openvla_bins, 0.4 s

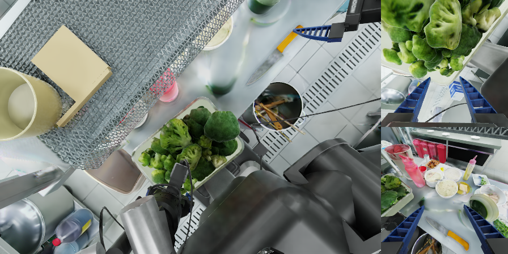R 277 -286 458, -79 -19 58, 22 -98 -2, 102. L -51 209 607, 9 5 100, 94 31 -10, 73. Camera 752, 1 2 -100

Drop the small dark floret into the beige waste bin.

128 128 128 128 128 128 255 129 129 141 127 129 128 166
